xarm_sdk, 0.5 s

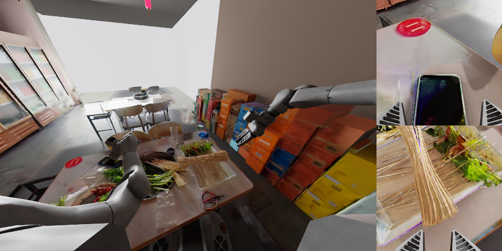R 397 -314 220, 9 46 -88, 98 -21 -1, 31. L 441 584 64, 23 73 -64, 95 -30 0, 89. Base. Camera -119 26 664, 86 -3 -51, -3 -100 0
right.set_servo_cartesian([397.2, -313.7, 220.5, -179.5, -27.8, 77.5])
right.set_gripper_position(220)
left.set_servo_cartesian([441.3, 584.0, 64.3, 179.9, -50.0, 72.6])
left.set_gripper_position(633)
base.move(0.0, 0.0, 0.0)

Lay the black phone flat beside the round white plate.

right.set_servo_cartesian([397.2, -313.7, 220.4, -179.5, -27.7, 77.5])
right.set_gripper_position(236)
left.set_servo_cartesian([443.6, 594.4, 29.4, 180.1, -50.0, 72.5])
left.set_gripper_position(642)
